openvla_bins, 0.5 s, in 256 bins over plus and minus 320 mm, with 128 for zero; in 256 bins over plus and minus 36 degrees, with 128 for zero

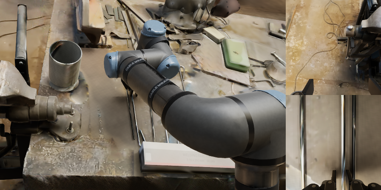R -35 -8 1182, -23 65 73, -96 -5 -26, 19. L -538 40 483, -31 20 93, 95 0 32, 88. Camera 881, 23 -65 -73

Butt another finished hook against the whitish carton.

128 129 129 128 128 128 52 128 128 128 128 128 128 255
